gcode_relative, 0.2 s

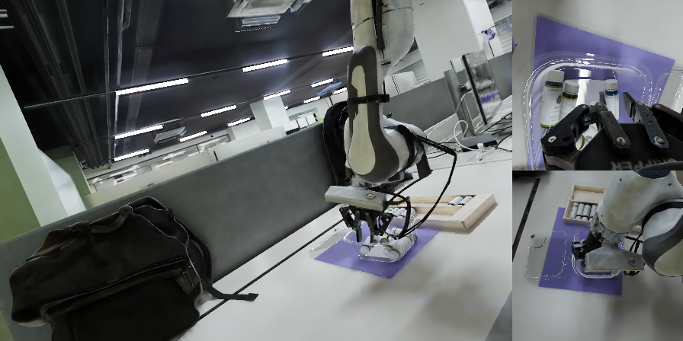R 561 29 40, 30 6 -95, 93 17 31, 29. Camera 70 572 362, 85 -52 -5, -50 -79 -37

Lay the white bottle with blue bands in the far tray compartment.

G91 G1 X3.7 Y-0.5 Z2.3 A0.1 B-0.6 C1.7 S28.0
